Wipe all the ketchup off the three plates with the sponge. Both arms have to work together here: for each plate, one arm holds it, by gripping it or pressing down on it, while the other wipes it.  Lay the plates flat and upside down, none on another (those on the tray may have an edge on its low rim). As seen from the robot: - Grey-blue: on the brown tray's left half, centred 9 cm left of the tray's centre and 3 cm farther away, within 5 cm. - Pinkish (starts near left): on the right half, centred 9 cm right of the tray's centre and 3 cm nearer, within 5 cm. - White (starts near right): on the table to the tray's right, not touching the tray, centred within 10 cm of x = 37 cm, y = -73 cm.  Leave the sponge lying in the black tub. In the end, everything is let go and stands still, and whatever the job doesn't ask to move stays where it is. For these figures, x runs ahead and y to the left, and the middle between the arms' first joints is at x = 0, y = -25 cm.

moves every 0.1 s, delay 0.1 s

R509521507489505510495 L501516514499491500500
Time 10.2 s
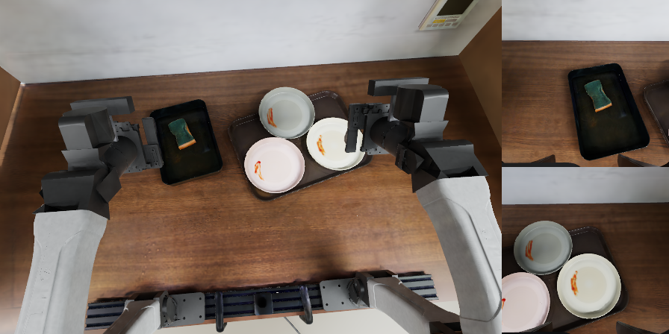C569 R569645322494572569600501508073 L439641312489569572599502512072

R518541514477510519495 L503532527499482499500
R531562519466516524493 L508547541498479499500
R534579514458518526493 L510560546496478498500
R530582504456517527493 L509563545496478499500
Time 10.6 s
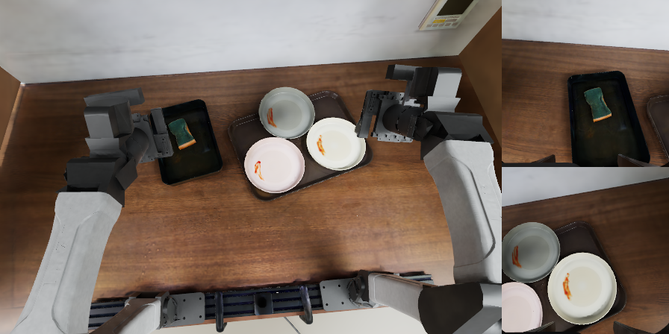C569 R579654330492581558599514494062 L442647320482568571597502522072

R528575500457517527493 L509560544498478499500
R522561496462516524493 L510554545500479499500
R517551492466514521493 L511547547501481500500
R505534485474510516493 L510535542502485500500
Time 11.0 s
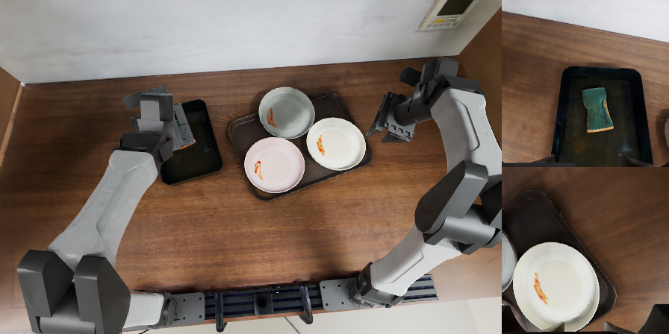C569 R592676335482594528591527469048 L447666333471573562592503539072

R497522482480506512493 L509529534502488500500
R492512480485504509493 L505521520501492500500
R492509484488503507493 L503517511500495500500
R493511487490503506493 L501514504499497501500
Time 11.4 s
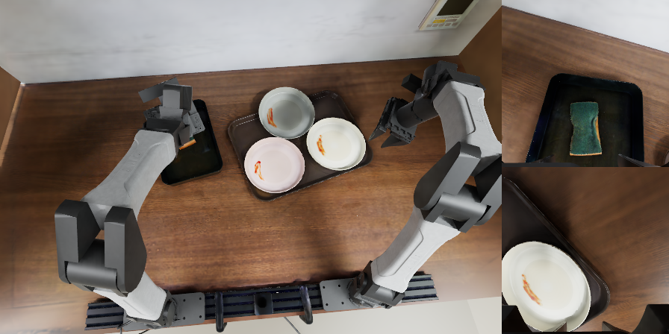C569 R594680334476596518588529462040 L450673343466571561588502547072

R494513488490503506496 L501513502498498501500
R494514489491503506494 L501513501498498501500
R494513489491503506500 L502514500497498501500
R496511490493503505505 L502515499497498501500
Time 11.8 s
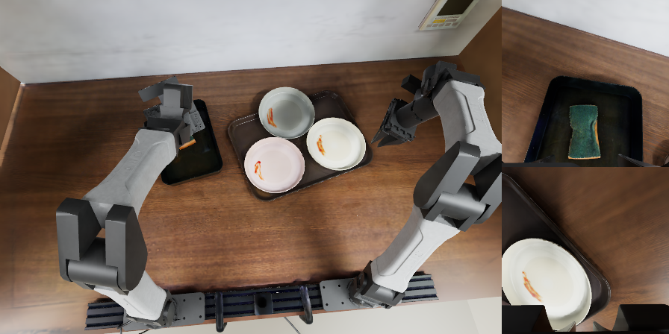C569 R593680333475596515587529461019 L450673344465570562588501548072

R498506493495502503500 L502515499497499501500
R499502496 L501514498497499501500
R499501498 L500509498
L500504498
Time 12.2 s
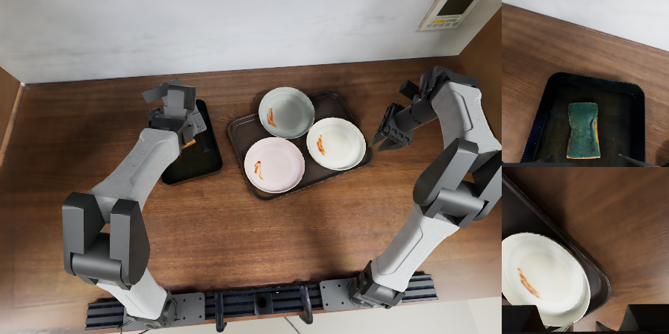C569 R592682331471595510585530457025 L450676344464571560587503549072

L500502499
L500502499
L500502499
L500502499
L500502499
hold
L500502499
L500502499
L500502498
L500502498
R499512499 L493513507502501503500
R498523498 L486525515504502506500
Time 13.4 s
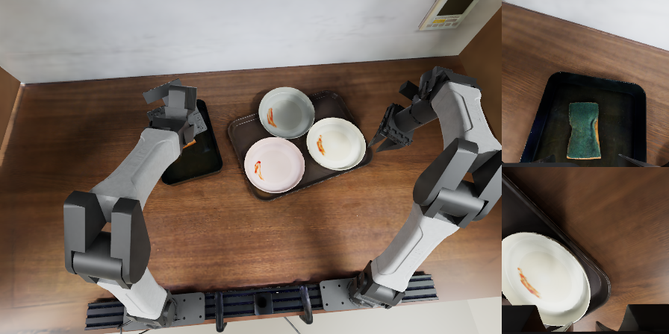C569 R592682331471595510585530456025 L450676344463571560587503550072

R497529498 L482534520507502507500
R497527502 L482535522508502507500
R498521508503500498500 L484526520508501505500
R498518511504501498500 L486515519509500503500
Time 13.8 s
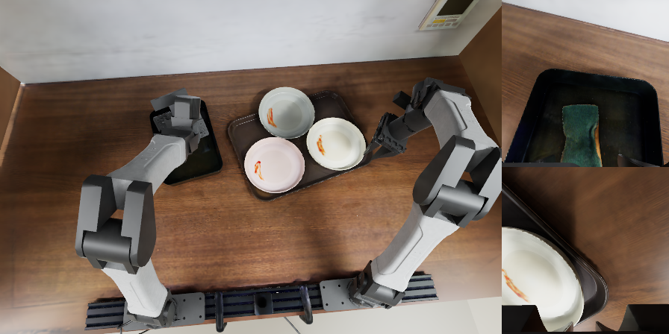C569 R591689328470595506584530455025 L449687348462568563588505548072

R497518510504501498500 L490509514508500502500
R496519509503500499500 L491509509505500502500
R496517507 L492509504503500502495
R496514507 L491508501501500502495
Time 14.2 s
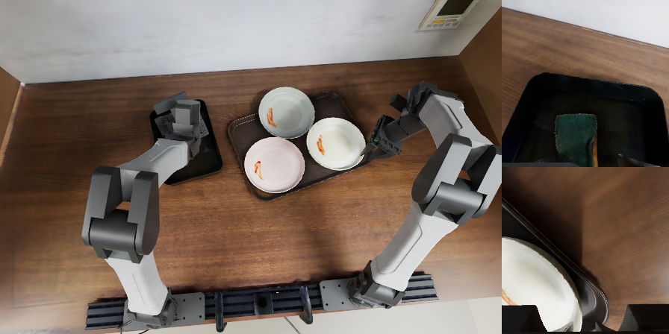C569 R591695329471595508584530455025 L448693353462562568588502548071

R497511505502499499495 L491505499500500502493
R497509505502499499495 L492504500500500502494
R498508504502499499493 L492503499499500502493
R498507503 L491504498
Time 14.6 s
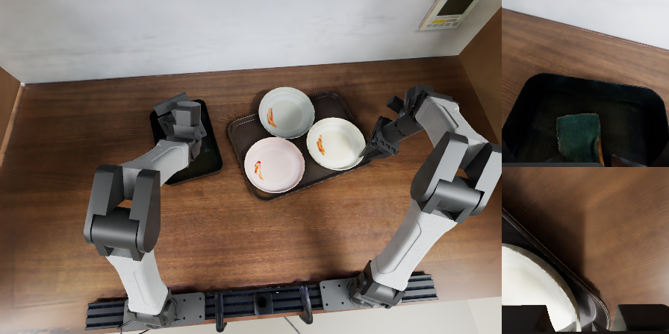C569 R591697330471595509584530455018 L448694353461561569588501548056

R498506502501500499495 L491504497498500502493
R498505503501500499495 L492503497498500502493
R498504502501500499495 L493503497498500501493
R498504502501499499495 L495503497499500501493
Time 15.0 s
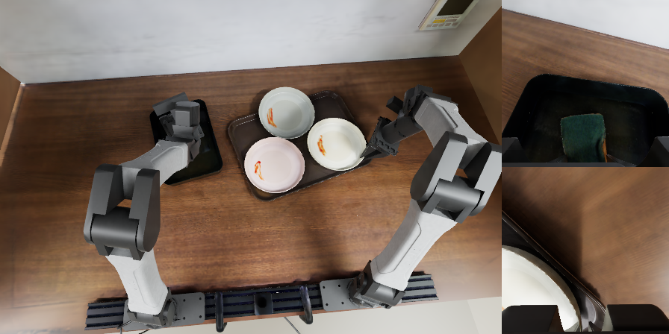C569 R590698330471595509584530455006 L447694353461561569588502548047

R498504501501499499496 L497503497499501500493
R499503501 L499502498499501500493
R499503501 L500501498499500500493
R499503501 L500501498499500500495
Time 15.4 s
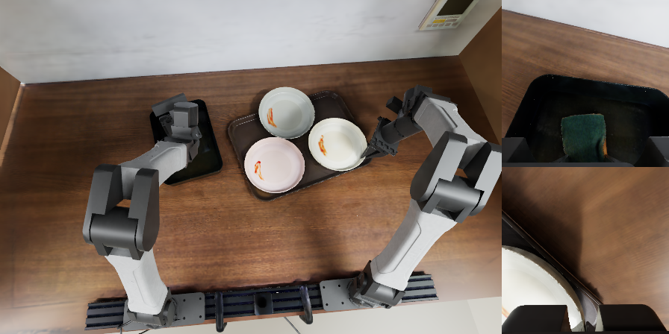C569 R590698331470595510584531455002 L446694353460561569588503548038

R499503501 L501501498499500500493
R500502501500499499507 L501501498499500500495
R500502501 L501501498499500500495
R500502501 L501488499500500499507
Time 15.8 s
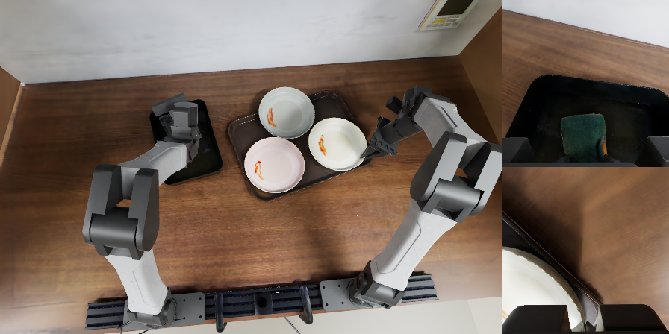C569 R590698331470595510584531455002 L446694353460561569588503548037

R500502501 L500474500
R500502501 L504455500
R500502501 L507437501501499499500
R500502501 L527429502503502499500
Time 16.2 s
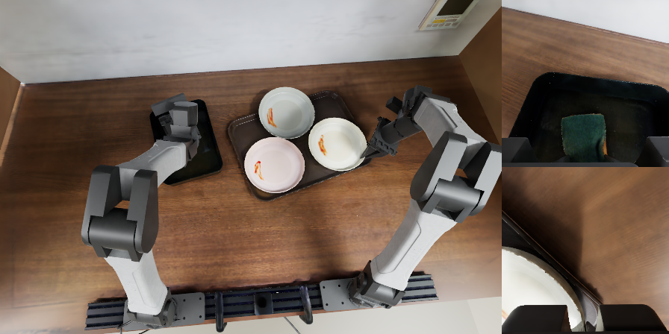C569 R590698331470595510584531455002 L446694352460562567588504548037

R500502501 L547426504505506498500
R500502501 L572441500504516498500
R500502501 L590458495502525497500
R500502501 L596471491501531496500
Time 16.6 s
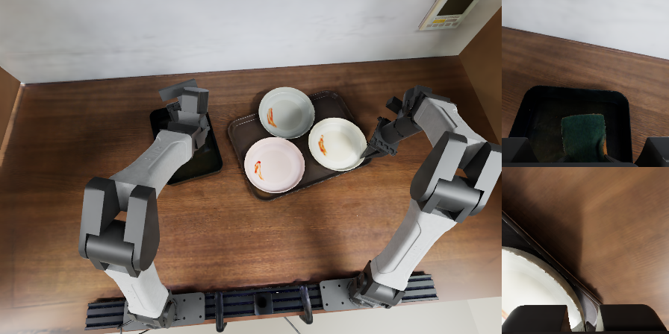C569 R590698331470595510584531455002 L459680352466563570592506539037

R500502501 L597475492502535496500
R500502501 L597472495504536495500
R500502501 L599470498505538494500
R500502501 L603469501506538493500
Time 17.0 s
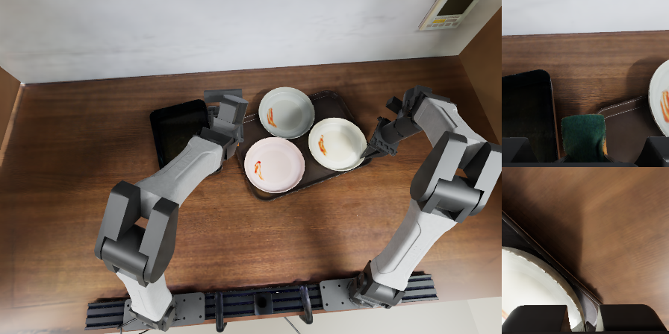C569 R590698331470595510584531455002 L486680346492567573600505507037

R500502501 L604473501506539492500
R500502501 L605481498504539493500
R500502501 L604486494503540494500
R500502501 L602485494503538494500
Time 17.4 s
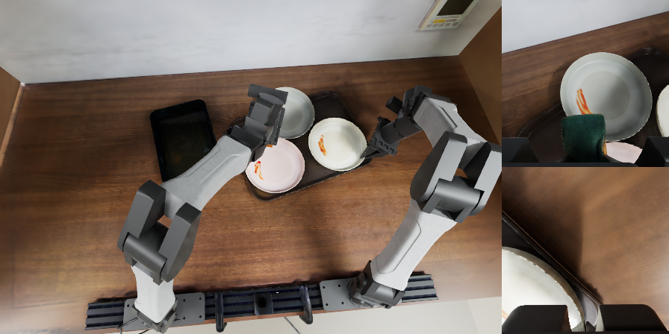C569 R590698331470595510584531455002 L515676346523565572595500470037

R500502501 L599483491503538495500
R500502501 L585484490502532496500
R500502501 L572486489501527497500
R500502501 L547490490499518498500
